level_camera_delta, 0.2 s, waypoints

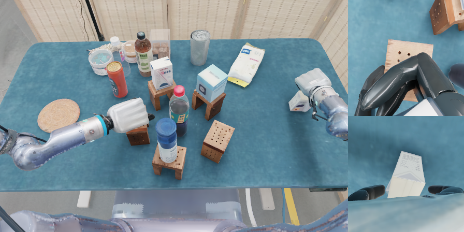R 469 642 490, 25 97 4, -18 1 98, 66, tips -14 87 125, -24 142 140, -27 79 86, -39 82 70, -56 79 65. L -134 601 380, -9 91 40, 97 -1 23, 68, tips 11 87 125, 27 145 140, 30 80 88, 41 82 68, 57 79 64. Camera 712, -1 84 54, 100 2 0

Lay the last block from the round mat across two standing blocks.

R501504501501501500457t502508490i499487499 L499504498500500501526t500500500
